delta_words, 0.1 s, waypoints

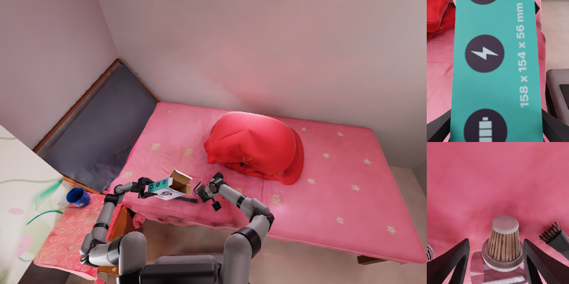R -23 1173 492, -16 96 24, -81 1 -58, 53. L -310 1070 484, 93 37 8, 5 7 -100, 57. Camera 1214, 2 79 62, 100 -2 0

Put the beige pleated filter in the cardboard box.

R left 8 down 17 away 5 tipleft 1 open 1 L right 0 tipaway 0 close 4
